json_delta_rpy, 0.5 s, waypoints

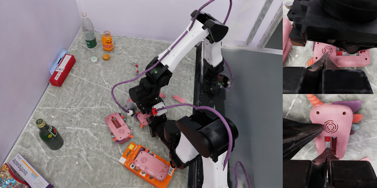R 244 -39 36, 6 14 -99, 68 -73 -6, 0. L 267 7 39, 67 -72 -21, -73 -68 0, 0. Camera 216 461 850, 10 -58 -81, -98 -19 1

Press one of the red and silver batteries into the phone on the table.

{"right": {"position": {"x": -8.6, "y": -16.4, "z": 21.8}, "rotation": {"roll": -1.2, "pitch": 1.5, "yaw": 0.3}}, "left": {"position": {"x": -1.0, "y": 1.3, "z": -4.8}, "rotation": {"roll": 1.0, "pitch": 0.8, "yaw": -0.3}}}
